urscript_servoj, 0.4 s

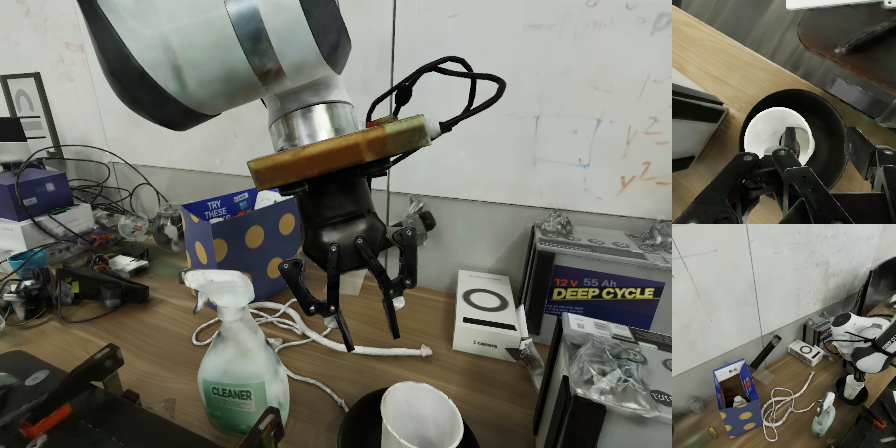R joints -22 -6 5 -160 -44 141 -11, 292 -168 247, -24 -39 -89, -53 82 -22, 38. Camera 22 -267 468, 84 42 -35, 44 -90 -2
servoj([-0.3873, -0.1058, 0.0837, -2.7990, -0.7621, 2.4570, -0.1845])
rq_move(139)

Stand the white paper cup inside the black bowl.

servoj([-0.3736, -0.1012, 0.0892, -2.7899, -0.7435, 2.4395, -0.1914])
